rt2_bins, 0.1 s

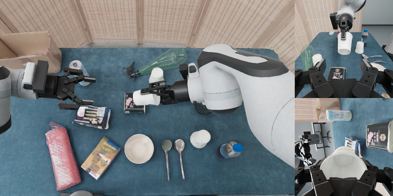R 409 12 204, -1 90 -44, -6 -44 -90, 64. L 396 202 255, 8 -94 -33, -100 -8 0, 70. Camera 148 10 848, 37 0 -93, 5 -100 1

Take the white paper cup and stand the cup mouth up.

0 126 125 123 114 129 126 63 125 137 129 141 129 128 44
